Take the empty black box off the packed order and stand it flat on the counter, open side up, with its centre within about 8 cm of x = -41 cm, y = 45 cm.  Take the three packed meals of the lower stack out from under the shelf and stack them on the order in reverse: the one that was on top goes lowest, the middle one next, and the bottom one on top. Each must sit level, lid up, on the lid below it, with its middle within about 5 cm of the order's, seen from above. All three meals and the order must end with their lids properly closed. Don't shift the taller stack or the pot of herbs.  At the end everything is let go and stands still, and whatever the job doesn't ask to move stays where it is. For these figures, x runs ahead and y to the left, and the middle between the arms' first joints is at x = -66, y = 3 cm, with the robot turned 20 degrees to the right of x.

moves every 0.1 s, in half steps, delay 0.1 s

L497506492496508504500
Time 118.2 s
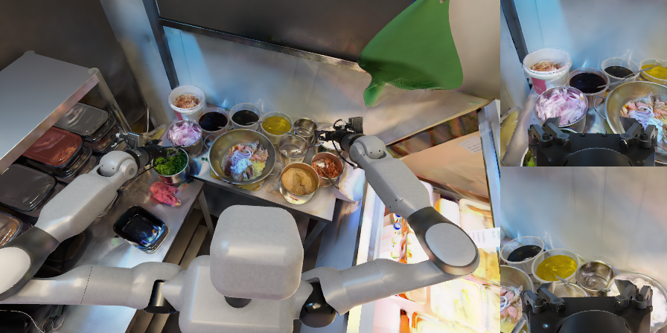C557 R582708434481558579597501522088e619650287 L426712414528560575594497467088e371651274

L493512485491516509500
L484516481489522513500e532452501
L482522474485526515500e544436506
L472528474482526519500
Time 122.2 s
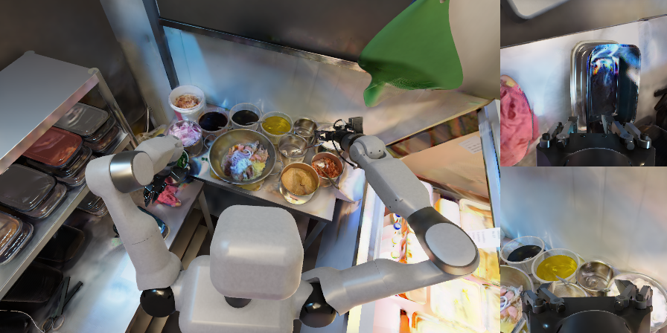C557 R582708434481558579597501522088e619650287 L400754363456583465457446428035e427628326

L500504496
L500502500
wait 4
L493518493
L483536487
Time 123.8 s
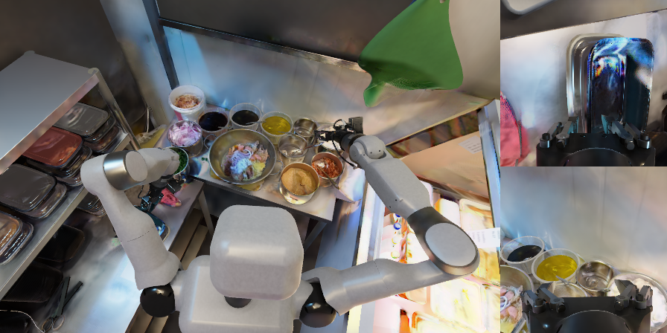C557 R582708434481558579597501522088e619650287 L394767357456583465457446428024e420633329

L500500498500500500476
L500500498500500500494
L500500498500500500494
L500500498500500500494
L500486500
L500472500
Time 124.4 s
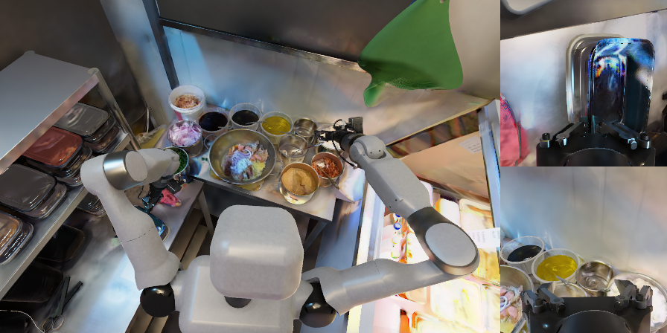C557 R582708434481558579597501522088e619650287 L394766357456583465457446428007e420632328

L500446500
L498428498
L498450502
L498482502
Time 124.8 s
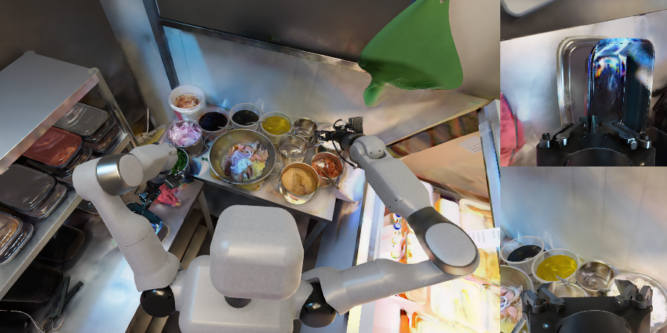C557 R582708434481558579597501522088e619650287 L394756357456583465457446428007e420628323

hold
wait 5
L488500479500492500494
L478500456500486500494
L469502437500480500494
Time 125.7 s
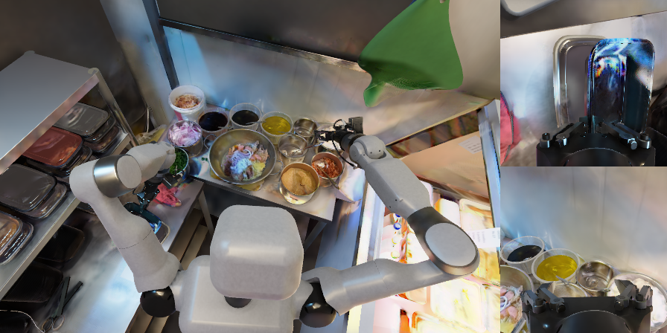C557 R582708434481558579597501522088e619650287 L391755352458582462462446425007e419626320

L467502433500478500494
L471502441500480500494e498486476
L473504442502480500494e502486476
L467502437502480500494
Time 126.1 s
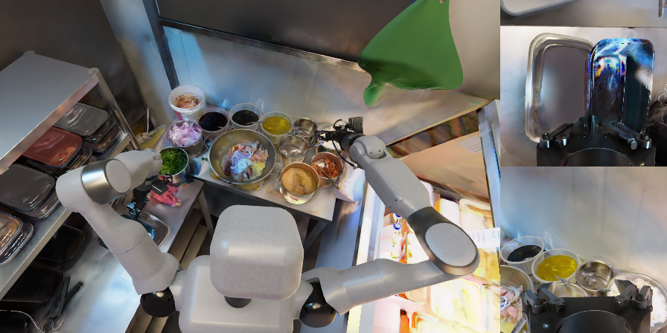C557 R582708434481558579597501522088e619650287 L385755342463583458472446420007e416625315

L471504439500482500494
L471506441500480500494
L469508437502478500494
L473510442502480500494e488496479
